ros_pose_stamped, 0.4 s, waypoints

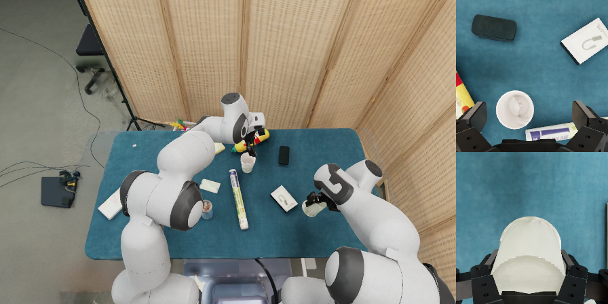R 369 -309 185, -1 33 -94, -5 94 33, 54. L 606 -49 252, 3 -31 -95, -100 -8 -1, 85. Camera -84 22 1249, 55 4 -83, 5 -100 -1
right_pose: {position: {x: 0.3691, y: -0.3086, z: 0.1854}, orientation: {x: -0.026, y: 0.986, z: 0.167, w: 0.002}}
right_gripper: {position: 0.0543}
left_pose: {position: {x: 0.6055, y: -0.0491, z: 0.2520}, orientation: {x: 0.725, y: -0.670, z: 0.119, w: 0.107}}
left_gripper: {position: 0.0849}

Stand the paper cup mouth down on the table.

right_pose: {position: {x: 0.3424, y: -0.3336, z: 0.1259}, orientation: {x: -0.038, y: 0.999, z: 0.039, w: 0.002}}
right_gripper: {position: 0.0540}
left_pose: {position: {x: 0.6321, y: -0.0373, z: 0.1908}, orientation: {x: 0.737, y: -0.675, z: 0.029, w: 0.030}}
left_gripper: {position: 0.0850}
